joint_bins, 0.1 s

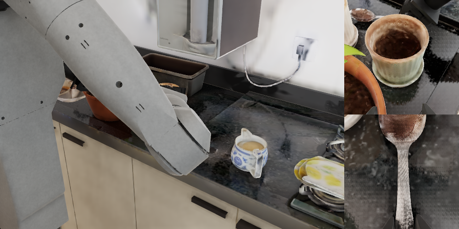R joints -6 -49 44 106 -60 -31 -25, 502 -193 26, 61 22 -76, 32 -95 -2, 16. L joints -23 29 -20 -128 3 33 28, 359 24 160, 48 -72 -50, -83 -56 -1, 33. Camera -400 -844 660, 71 53 -47, 60 -80 0

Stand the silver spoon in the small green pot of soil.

123 118 131 135 135 118 138 0 128 128 128 128 128 128 128 97
